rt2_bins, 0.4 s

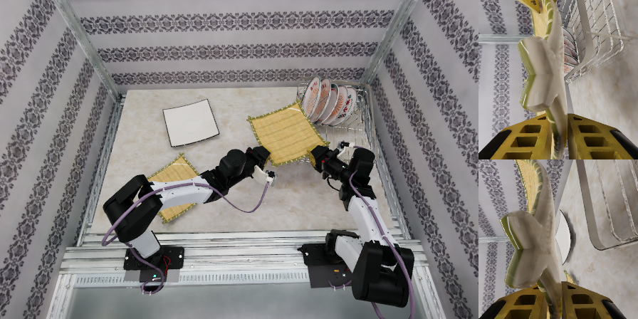R 302 -235 181, 75 61 -25, -16 -19 -97, 8. L 298 -91 186, 62 -74 -25, -19 17 -97, 9. Camera -160 5 952, 49 0 -87, -2 -100 -1

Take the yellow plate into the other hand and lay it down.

0 128 129 128 128 128 128 255 129 128 128 128 128 128 255
